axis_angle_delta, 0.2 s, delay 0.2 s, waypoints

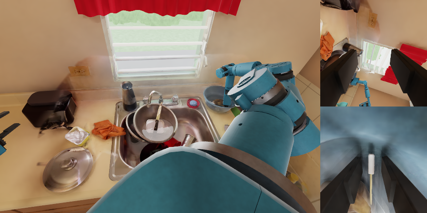R 160 -945 22, -20 -8 -98, -33 94 -1, 26. L 639 23 351, 47 -87 -17, 30 -2 95, 45. Base. Head -50 45. Camera 40 -46 765, 44 -55 -71, -76 -65 3

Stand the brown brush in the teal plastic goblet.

right position: -0.2 -0.1 -0.4; gripper: 0.0
left rotation: 0.92 -0.38 -0.08 0.6; gripper: 4.5
base: 0.0 0.0 0.0
